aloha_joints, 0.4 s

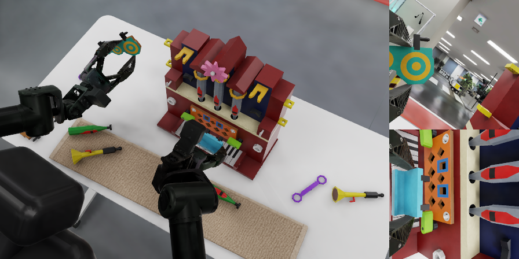R joints -14 -13 33 -109 -49 42 -58, 533 -72 93, 81 -6 -58, -7 -100 0, 72. L joints -28 50 -53 -85 1 -1 36, 633 277 191, 98 -13 12, 2 -60 -80, 60. Camera 5 -327 1204, 42 25 -87, 51 -86 0
[-0.487, 0.872, -0.928, -1.488, 0.019, -0.017, 0.634, 0.62, -0.251, -0.227, 0.576, -1.909, -0.850, 0.740, -1.019, 0.74]

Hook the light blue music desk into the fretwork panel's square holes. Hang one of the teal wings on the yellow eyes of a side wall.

[-0.611, 1.021, -1.003, -1.528, -0.286, -0.037, 0.424, 0.51, -0.345, -0.213, 0.627, -1.826, -0.894, 0.726, -1.018, 0.63]
